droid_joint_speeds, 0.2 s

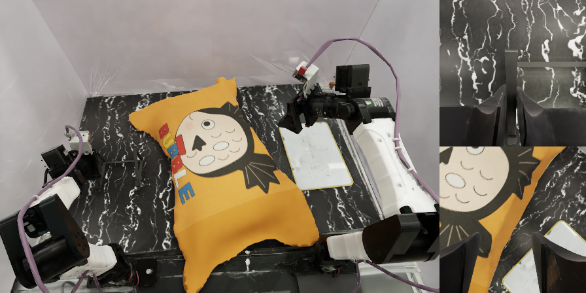R joints 0 81 84 -45 -40 -28, 359 -203 290, 57 64 -51, 75 -66 -1, 66. L joints 28 83 39 3 21 17, 342 428 73, 79 1 -61, 1 -100 0, 10. Camera -102 18 841, 55 -3 -84, -5 -100 0

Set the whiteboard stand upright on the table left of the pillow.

[0.00, 0.00, 0.00, 0.00, 0.00, 0.00, 0.26, -0.02, 0.01, 0.01, -0.01, -0.03, 0.01, 0.62]
